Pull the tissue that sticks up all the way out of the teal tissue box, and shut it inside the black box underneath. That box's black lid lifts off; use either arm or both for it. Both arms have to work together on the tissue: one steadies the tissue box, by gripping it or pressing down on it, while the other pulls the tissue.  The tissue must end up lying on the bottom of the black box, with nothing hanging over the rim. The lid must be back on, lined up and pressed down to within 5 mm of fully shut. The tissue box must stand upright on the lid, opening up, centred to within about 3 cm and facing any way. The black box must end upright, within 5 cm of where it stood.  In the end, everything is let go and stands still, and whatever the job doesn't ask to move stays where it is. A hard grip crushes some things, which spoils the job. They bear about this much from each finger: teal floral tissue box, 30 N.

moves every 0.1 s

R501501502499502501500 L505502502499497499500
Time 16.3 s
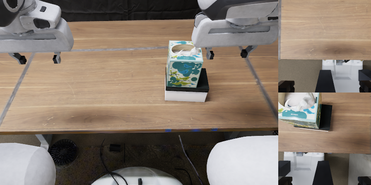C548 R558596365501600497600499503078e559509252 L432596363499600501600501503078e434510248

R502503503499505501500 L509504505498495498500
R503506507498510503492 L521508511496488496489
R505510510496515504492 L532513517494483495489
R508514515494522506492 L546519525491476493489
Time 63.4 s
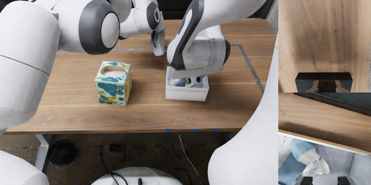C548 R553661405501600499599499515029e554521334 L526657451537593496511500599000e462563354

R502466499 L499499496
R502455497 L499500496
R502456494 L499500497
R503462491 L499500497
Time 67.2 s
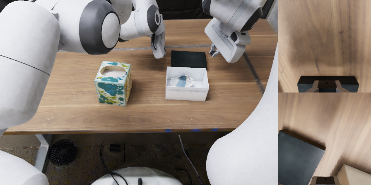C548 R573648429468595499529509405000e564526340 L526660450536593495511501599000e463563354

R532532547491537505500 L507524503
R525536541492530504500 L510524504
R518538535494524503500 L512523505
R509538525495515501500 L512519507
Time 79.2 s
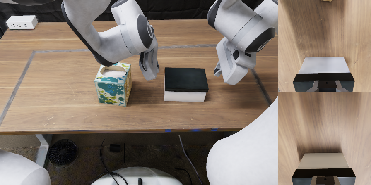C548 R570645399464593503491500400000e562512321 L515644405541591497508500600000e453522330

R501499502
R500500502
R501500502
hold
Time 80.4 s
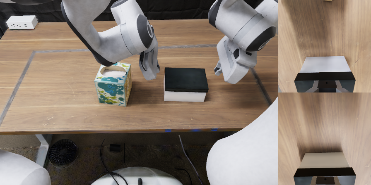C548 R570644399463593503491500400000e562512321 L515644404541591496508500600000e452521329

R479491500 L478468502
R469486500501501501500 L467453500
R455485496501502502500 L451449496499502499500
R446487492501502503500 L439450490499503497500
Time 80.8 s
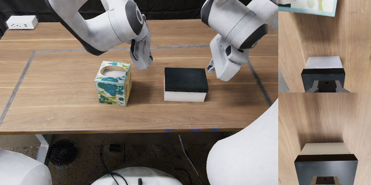C548 R563642401462593502491499400000e561512320 L509634406542591496508500600000e449517324

R438492486502503505500 L426463482499504495500
R435496483502505505500 L419474476499505492500
R436499482503506505500 L415485475499505491500
R438501482503506504500 L415490477499504490500
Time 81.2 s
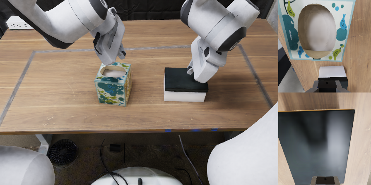C548 R543641398456590502490498401000e557510317 L485625402546588493513501599000e440510313

R440501482503506503500 L417496487500503492500
R441502483503506503500 L419500497500502494500
R442502483503506503500 L431512504501501496500
R443502484503506503500 L441524508
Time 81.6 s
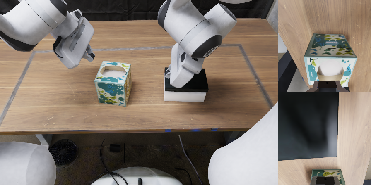C548 R521641393449586505486497401000e551510316 L455625399552585492514500599000e433508310

R450505487503505502500 L460540508
R456508490503504501500 L475552507
R465513495503503499500 L490555508
R471518501503502498500 L499554511
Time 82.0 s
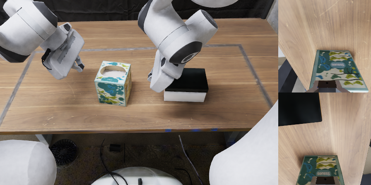C548 R506641390446584507483497401000e547511316 L446637397552585490516502599000e430511317

R475520505503501498500 L504542514
R477521508502501498500 L506532515
R482519507502501497500 L506520516
R486517506502502497500 L505512516
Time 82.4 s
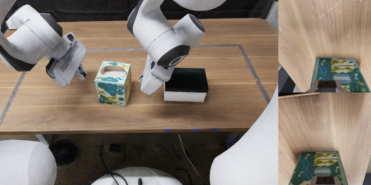C548 R499645391446584507484497401000e545513320 L447645397552585489517503599000e430515323

R492513504503502497500 L504508515
R497510503503502497500 L504506514
R500507502503502497500 L504506513
R501506501503501497500 L503507511
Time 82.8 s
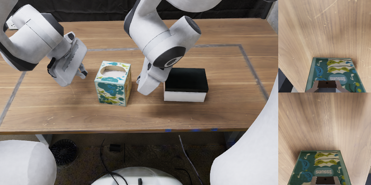C548 R497646392446584507483497402000e544514322 L447646399552585491516501599000e430515324

R502506501503501497500 L502506507
R502506500502501497500 L501504504
R501506500 L500501502
R501504500
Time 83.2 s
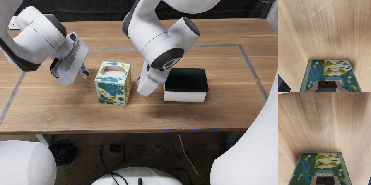C548 R497647392448585509482499402000e543515323 L448647401552585491516500599000e430517326

R501502500 L499498499
L499498499
R501499501 L499498498
R501499501 L499498498
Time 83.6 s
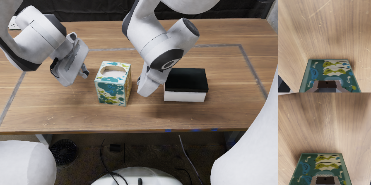C548 R497648392449585509482500402000e542515323 L448647401552585491516500599000e430517326

L499498498
L499498498
L499498498
L500498498
L500498498
L500498498
R497500501 L504499498
R494500502 L507499499
R488501505 L515500499
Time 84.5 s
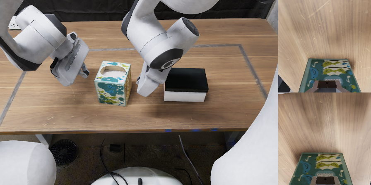C548 R497648392449585509482500402000e542515323 L448647401552585492516500599000e430517326

R483502507 L521500500499501500500
R480503509 L524501501
R478504510 L526501502
R479504509 L524501502
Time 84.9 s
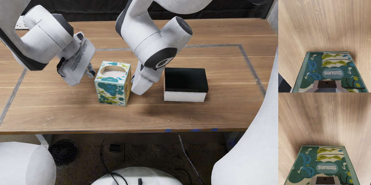C548 R491647394447584509483500401000e540516324 L455647401552585490519500598000e432517326

R481504507 L522501502
R484504506 L518502501
R486503505 L515502500
R488502503 L512502499
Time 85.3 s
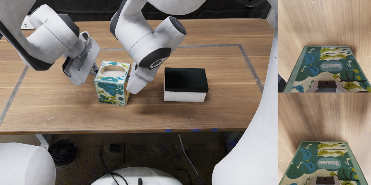C548 R488648396448585510482500402000e539517326 L459647401552585491519500598000e434517326

R488501503 L513502498
R489501502 L513502498
R489500501 L513502498
R489495501 L513498497
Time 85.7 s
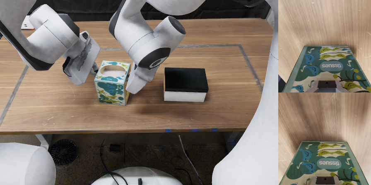C548 R488648396448585510482500402000e539518326 L459647402552585491518499598000e434516326

R490491501 L513493497
R490482500 L512485497
R491474500 L511477497
R491471499 L511475496
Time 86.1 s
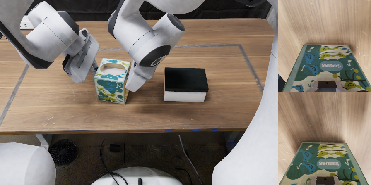C548 R488646397449586510482500402000e539517325 L459644403552585493516498599000e434516325

R491471497 L511477494
R491478493 L511484491496501500500
R491484491 L511491489496502500500
R491488491 L510496489495502500500
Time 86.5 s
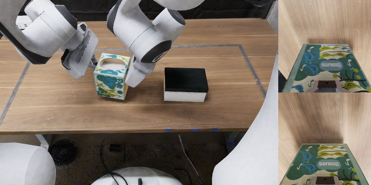C548 R488642398450586511481502402000e540515322 L459639404552585495516496599000e434514321

R491490491 L511498489495502500500
R491491492 L510499490495502500500
R491491493 L511498491495501500500
R491491495 L511498492496501499500
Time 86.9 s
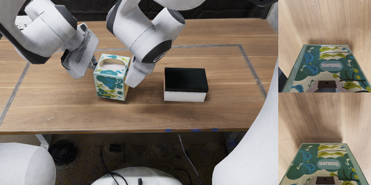C548 R488641397450586510481501402000e540515322 L459639403551585494516498599000e434513321

R491492496 L510498493496501499500
R491493496 L510499493496501499500
R491494497 L510499494497501499500
R491494497 L510499494497501499500
R491494497 L510499494497501499500
R491495497 L510498494497501499500
R491495497 L510498494497501499500
R491495497 L510498494497501499500
R491495497 L510498494497501499500
R491495497 L510498495497501499500
R491495498 L510498495497501499500
R495489498 L515493495497501499500
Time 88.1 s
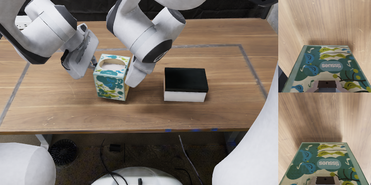C548 R488641397450586510481501402000e540514321 L459639402552585493516498599000e434513321

R500484498 L520488495497500499500
R511472499499498502500 L531476495497500499500
R522462499500497502500 L541466495497499500500
R529454498500497502500 L548459495
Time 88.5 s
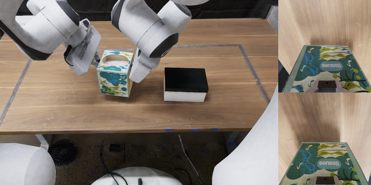C548 R493635398450586510483501402000e543512317 L464634403552585494515498599000e435512318

R533450497499497502500 L552455494497499500500
R537455497499497502500 L556460493497499500500
R540461497499497502500 L558466494497499499500
R546473498499497502500 L564479495497499500500
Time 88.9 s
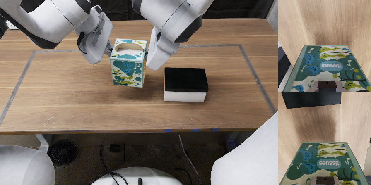C548 R506623399449586508485501401000e550507307 L477622403552585495512498599000e438509311

R551484499499497502500 L570489497497498500500
R555491501499496501500 L574496500497497500500
R557496503500495501500 L576501503498497500500
R558497504500495501500 L577504506499496499500
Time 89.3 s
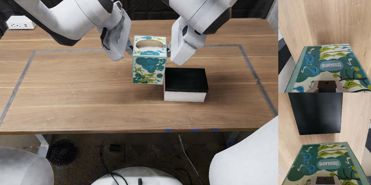C548 R524621399449586506488499401000e555506304 L495618401551586495511500599000e442509310

R557497505501495501500 L578506509499496499500
R556497505501495502500 L576507510499496498500
R555497507501495502500 L575507512499495498500
R547501507501495502500 L567510512499496498500
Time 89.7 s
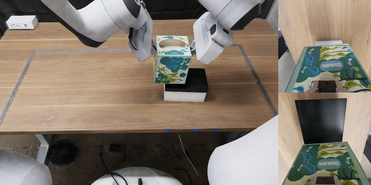C548 R544621400449586505490500400000e558506304 L514619401552586496508500600000e447511314

R540506507500496501500 L560514513499496498500
R529512507500496501500 L549518513499497499500
R522517506500496501500 L542520513
R512519506499497502500 L532521512
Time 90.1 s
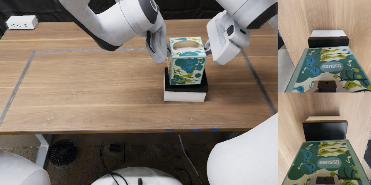C548 R554623401449586505491501400000e560506306 L525622401552585496506501600000e451514318

R506520505499497502500 L526520512
R501519505499497502500 L520518511
R498518505500498502500 L518517511
R498515505 L515513510
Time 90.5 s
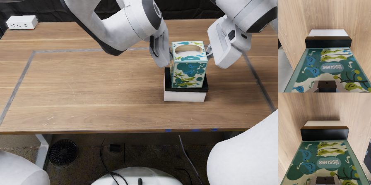C548 R556627401449586503493499400000e561507310 L526627402552586496506502600000e452516322

R499513505 L514511510
R501510505 L510509509
R504508505 L506509509
R511506504501500502514 L499507509501500498514
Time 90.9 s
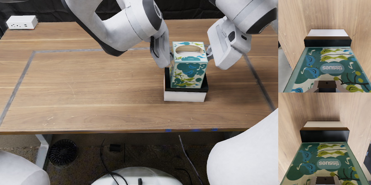C548 R556628401449586502494499400000e561508311 L527627402552586496505502600000e452517322

R519505504501500502506 L492506509501500498506
R527502503501500502522 L483502510501500498523
R533498502501499502515 L476498509501500499515
R539494501501499501540 L468493508500500499540
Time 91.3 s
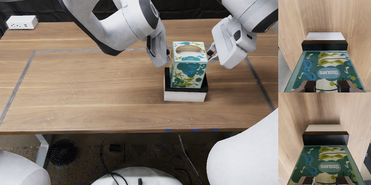C548 R561627401448585503493499400031e562508311 L523628404552585497505501600031e451517322

R542491500501499501537 L464487505500500499536
R537491500501499501540 L466485503500500499540
R531492499501499500521 L471486501500500499521
R522495499501499500508 L480491499500500499508
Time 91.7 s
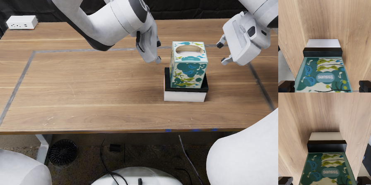C548 R570624401448585503493499400077e564508311 L516624405552585497505500600078e448514320

R514498498 L487495498
R510500498 L491499498
R510501498 L493500499
R510501498 L493500500
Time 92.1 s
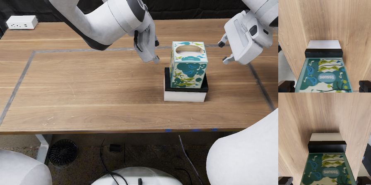C548 R570623401448585503493500400077e564508310 L514623405552585497505500600078e448514319

R510501498 L494500501
R509501498 L494499501
R506501499 L495499501
R503501500 L498499500
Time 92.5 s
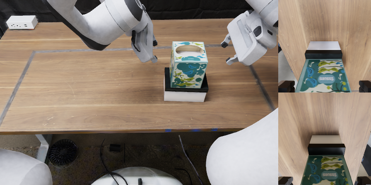C548 R573623401447585504493500400077e565508310 L513623405553585497505500600078e447514319

hold
R498501501
R498501501
hold
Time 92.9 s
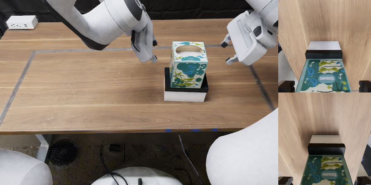C548 R573623401447585504494500400077e565508310 L513623405553585497505501600078e447513319

hold
hold
hold
hold
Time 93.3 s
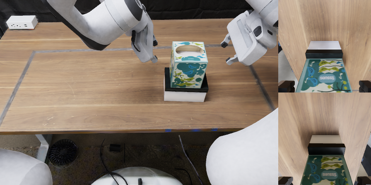C548 R573623401447585504494500400077e565508310 L513623405553585497505501600078e447513319

hold
hold
hold
hold
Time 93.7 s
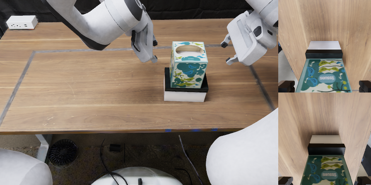C548 R573623401447585504494500400077e565508310 L513623405553585497505501600078e447513319

hold
hold
hold
hold
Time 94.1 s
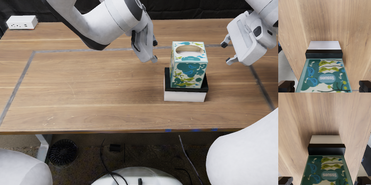C548 R573623401447585503494500400077e565508311 L513623405553585497505501600078e447513319

done
